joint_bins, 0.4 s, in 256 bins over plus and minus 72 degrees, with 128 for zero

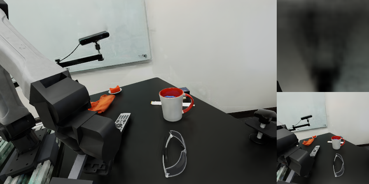R joints -47 109 63 -49 -18 74, 263 -148 25, 18 28 -95, -85 53 0, 45. Camera 277 -488 335, 27 87 -41, 92 -36 -16

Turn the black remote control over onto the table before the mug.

128 128 128 128 128 128 0
